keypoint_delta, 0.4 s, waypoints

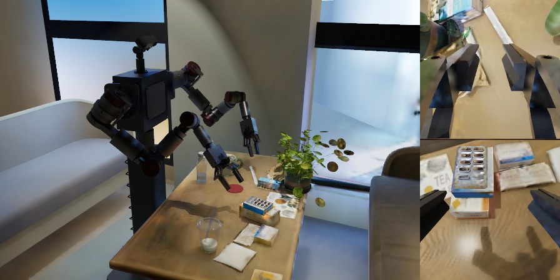R 114 740 1443, 55 70 -45, -64 1 -77, 81. L 245 769 1894, 17 75 -64, -76 51 41, 26. Camera 880, 0 34 94, 100 0 0

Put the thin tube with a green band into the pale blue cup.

R500502501502501502496501495 L563536481480472468492509508
